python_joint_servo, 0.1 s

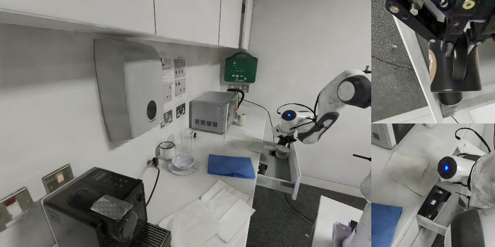R joints -36 17 -13 -123 -76 160 -66, 420 -514 30, 6 -67 -74, 100 -1 9, 18. Camera 226 789 591, 60 -71 -36, -76 -64 -1
arm.servo_j([-0.628, 0.301, -0.235, -2.143, -1.325, 2.794, -1.143])
arm.gripper.move(0.018)

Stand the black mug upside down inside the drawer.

arm.servo_j([-0.627, 0.482, -0.282, -2.001, -1.730, 2.946, -0.984])
arm.gripper.move(0.000)
